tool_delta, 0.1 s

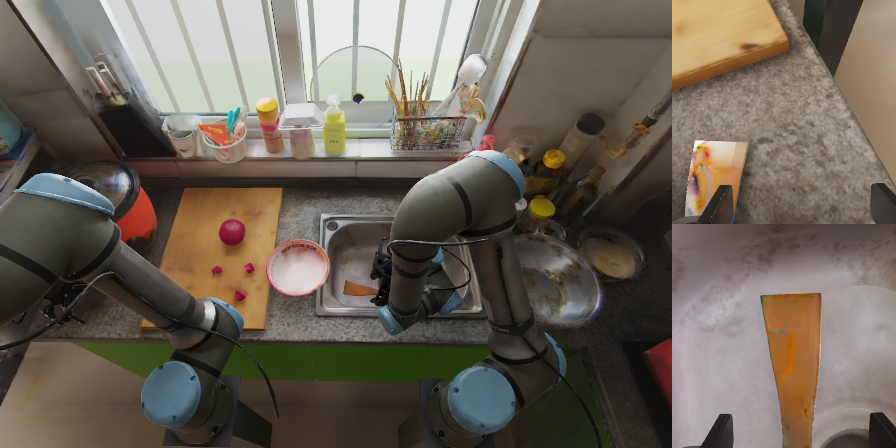R 109 1155 514, -42 90 9, 21 0 98, 88. L -683 988 388, 47 86 -20, -39 0 -92, 88. Camera 1187, -1 83 56, 100 2 0

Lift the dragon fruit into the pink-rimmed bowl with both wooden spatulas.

R500500500 L498497500500493500493
